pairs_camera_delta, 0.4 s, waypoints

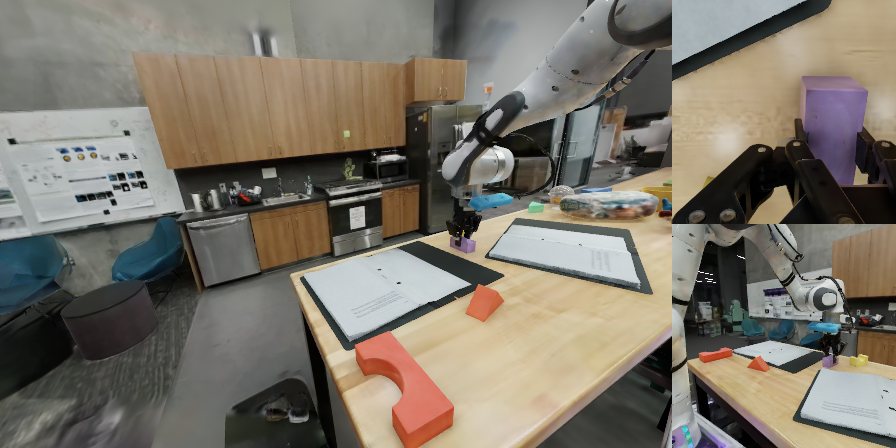R 443 63 804, 9 95 29, -93 19 -30, 31. Camera 369, -10 -95 -30

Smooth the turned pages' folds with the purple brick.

position x=-16 y=-53 z=-27 rotation rx=-0.1 ry=+0.1 rz=-0.1 grip=+14
